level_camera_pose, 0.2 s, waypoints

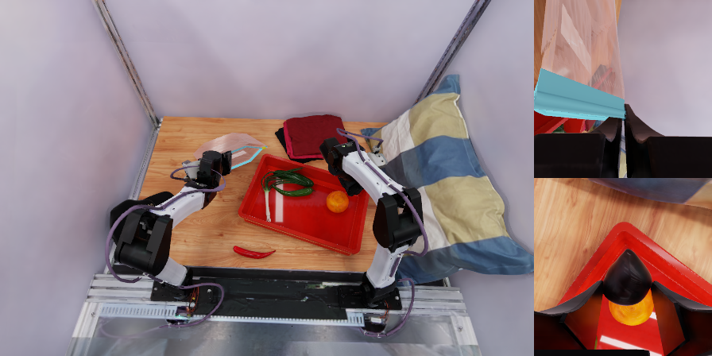R 321 863 513, 67 71 22, 31 1 -95, 57. L -137 820 614, -1 43 90, -20 -88 42, 2. Camera 995, 1 85 53, 100 -1 0
R580716378567571522531501405057 L466705404499543590480412542002

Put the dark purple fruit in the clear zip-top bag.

R580716378567571522531500405017 L466704404500541591478411540000
